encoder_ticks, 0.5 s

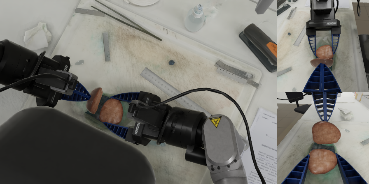R joints -15 -24 31 -79 88 -64 -9, 229 42 24, -13 90 -43, 99 14 -1, 60. L joints 11 41 -9 -122 -103 -68 -22, 227 108 92, 11 -74 -67, -99 -14 0, 0. Camera 118 -81 1069, 17 8 -98, 43 -90 0
1876,1774,2404,1146,3046,1321,1951,60,2171,2518,1946,658,873,1275,1793,0

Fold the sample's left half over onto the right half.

1884,1756,2398,1111,3039,1315,1970,88,2163,2512,1935,651,860,1272,1778,0
